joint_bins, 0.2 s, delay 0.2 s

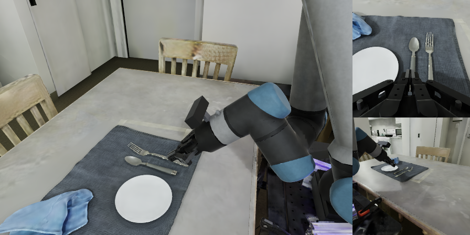R joints -205 -60 159 -231 -73 -18, 437 26 78, 71 0 -71, -1 -100 0, 1. Camera 298 462 507, 24 -79 -56, -96 -29 0

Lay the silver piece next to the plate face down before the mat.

130 136 126 121 125 132 90
